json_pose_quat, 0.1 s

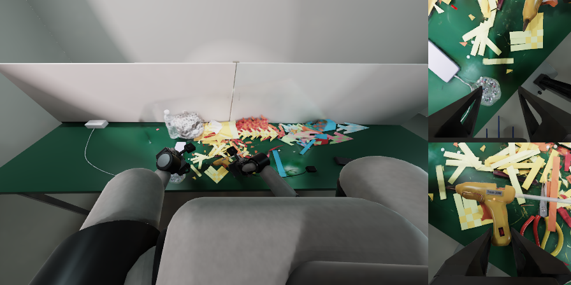R 426 -47 63, 43 27 -86, 52 -85 -1, 36. L 405 214 112, 22 -26 -94, -76 -65 0, 68. Base. Camera 62 60 658, 69 0 -72, 0 -100 0
{"right": {"position": [0.426, -0.047, 0.063], "rotation": [0.076, -0.929, -0.261, -0.251], "gripper": 0.036}, "left": {"position": [0.405, 0.214, 0.112], "rotation": [0.073, 0.895, -0.411, 0.157], "gripper": 0.068}, "base": [0.000, 0.000, 0.000]}

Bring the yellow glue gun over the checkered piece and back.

{"right": {"position": [0.425, -0.052, 0.048], "rotation": [0.064, -0.930, -0.259, -0.251], "gripper": 0.018}, "left": {"position": [0.404, 0.214, 0.111]}}
